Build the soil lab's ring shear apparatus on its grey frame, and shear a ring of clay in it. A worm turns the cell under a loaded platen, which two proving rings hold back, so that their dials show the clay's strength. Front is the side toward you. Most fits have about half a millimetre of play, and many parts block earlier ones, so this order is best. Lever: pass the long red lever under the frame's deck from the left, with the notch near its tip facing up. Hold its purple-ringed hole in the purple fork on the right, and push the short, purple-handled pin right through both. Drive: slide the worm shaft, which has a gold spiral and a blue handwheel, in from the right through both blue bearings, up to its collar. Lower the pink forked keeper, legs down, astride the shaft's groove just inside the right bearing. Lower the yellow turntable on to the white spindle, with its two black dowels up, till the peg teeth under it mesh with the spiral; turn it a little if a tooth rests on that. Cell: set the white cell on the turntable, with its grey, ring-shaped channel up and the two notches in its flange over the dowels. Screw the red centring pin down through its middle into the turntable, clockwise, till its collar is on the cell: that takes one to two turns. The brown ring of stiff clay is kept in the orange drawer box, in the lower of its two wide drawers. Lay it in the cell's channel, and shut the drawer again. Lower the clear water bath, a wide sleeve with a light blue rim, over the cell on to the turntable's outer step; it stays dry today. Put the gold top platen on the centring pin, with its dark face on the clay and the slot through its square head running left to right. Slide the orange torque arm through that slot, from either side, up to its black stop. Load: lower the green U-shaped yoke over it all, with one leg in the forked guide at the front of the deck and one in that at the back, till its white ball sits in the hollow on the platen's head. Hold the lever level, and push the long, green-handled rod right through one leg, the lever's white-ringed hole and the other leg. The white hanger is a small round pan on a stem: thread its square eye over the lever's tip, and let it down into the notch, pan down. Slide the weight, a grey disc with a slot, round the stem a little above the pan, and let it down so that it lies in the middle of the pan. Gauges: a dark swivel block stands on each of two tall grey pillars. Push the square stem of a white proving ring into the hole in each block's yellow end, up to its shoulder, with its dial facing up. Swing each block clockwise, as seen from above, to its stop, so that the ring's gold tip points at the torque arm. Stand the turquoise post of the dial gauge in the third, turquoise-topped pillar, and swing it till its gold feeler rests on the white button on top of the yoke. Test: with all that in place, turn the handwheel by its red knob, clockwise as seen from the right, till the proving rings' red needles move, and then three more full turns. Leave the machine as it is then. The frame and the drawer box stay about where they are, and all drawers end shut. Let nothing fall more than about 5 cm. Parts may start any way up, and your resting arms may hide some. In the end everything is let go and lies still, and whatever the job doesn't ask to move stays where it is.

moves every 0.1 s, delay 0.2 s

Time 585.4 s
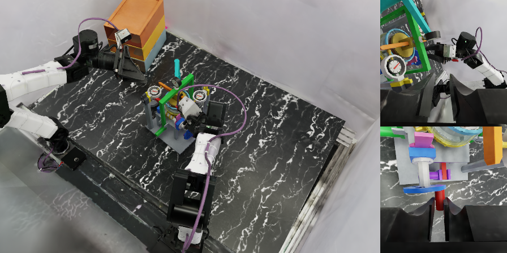C558 R510748402465569564568472568016 L467704424599512494509408461026

R495517501498499505500
R495520500498499505500
R493521499498499505500
R492523498498499505500
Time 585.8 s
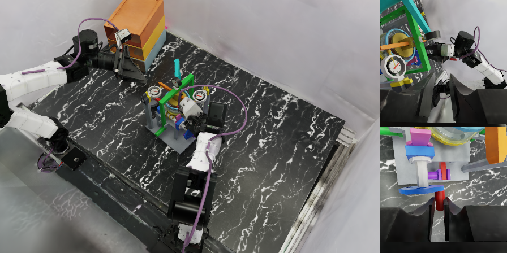C558 R510749403465569563568472568016 L467704424599512494509408461026

R491524496498499505500
R489525494498499505500
R488526492497499505500
R486525490496499505500
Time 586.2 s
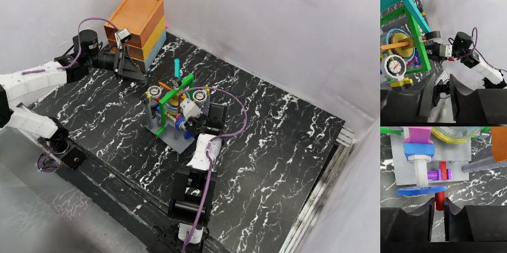C558 R510751403465568564568471567016 L467704424599512494509408461026

R484524488496499505500
R482524486495499505500
R481524484494499505500
R479525481493499506500
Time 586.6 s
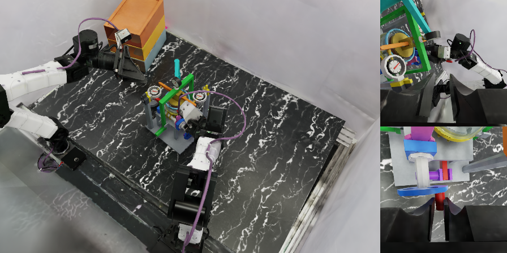C558 R510753403465566566568469567016 L467704424599512494509408461026

R478525480492499506500
R476525478491499507500
R474525476489498508500
R474525475488498508500
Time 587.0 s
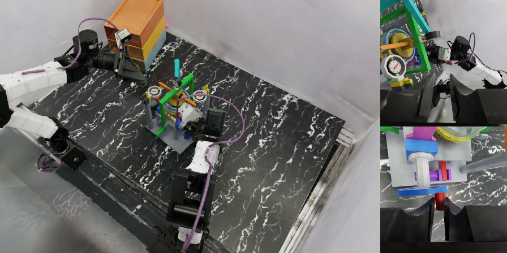C558 R510753403467564569567464565016 L467704424599512494509408461026

R474525475487498509500
R475525475487499509500
R476525475487499510500
R476525475487499510500
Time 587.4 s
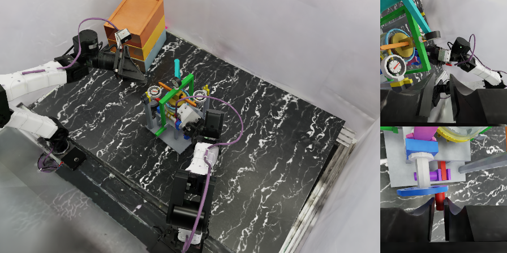C558 R510753403469564570567462564016 L467704424599512494509408461026

R476525475487498510500
R476525475486498510500
R478524476486498510500
R479523476486498510500
